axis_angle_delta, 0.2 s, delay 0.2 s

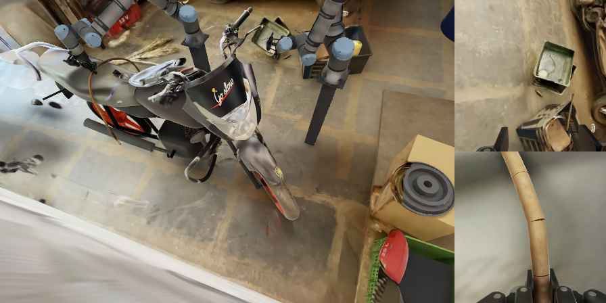R 650 -904 935, 0 0 -100, 16 -99 0, 17. L -110 108 816, -63 -36 -69, -73 -1 68, 71. Camera 1258 592 2006, -37 -32 -88, -47 88 -12

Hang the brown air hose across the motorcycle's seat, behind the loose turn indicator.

right position: 0.0 0.0 -0.2; rotation: -0.07 0.99 0.09 0.2; gripper: 0.0
left position: 0.0 0.0 0.0; rotation: 0.90 0.43 0.02 0.1; gripper: 7.0
